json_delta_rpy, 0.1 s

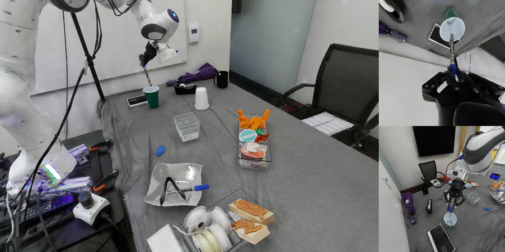R 496 416 272, -36 62 -70, -87 -50 0, 17. Camera 255 -726 608, 32 76 -57, 90 -43 -7

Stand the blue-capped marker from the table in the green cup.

{"arm": {"position": {"x": 0.9, "y": 1.4, "z": -13.0}, "grip": 0.00}}
